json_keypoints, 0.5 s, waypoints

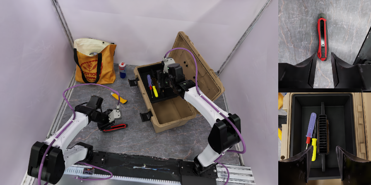R 433 -81 225, 77 30 -57, 37 -93 0, 55. L 181 206 89, 16 -55 -82, -95 -30 1, 31. Camera -144 30 953, 55 3 -84, 9 -100 3
{"right": {"points": [341.2, -116.8, 293.5, 419.5, -46.1, 225.2, 446.7, -115.5, 225.4]}, "left": {"points": [161.6, 272.5, 187.1, 156.3, 198.8, 89.1, 205.3, 214.0, 88.4]}}

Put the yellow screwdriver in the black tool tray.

{"right": {"points": [383.0, -88.1, 231.6, 461.1, -17.6, 163.2, 488.3, -86.1, 163.3]}, "left": {"points": [172.0, 252.2, 121.2, 149.0, 174.5, 22.6, 231.8, 199.4, 21.7]}}
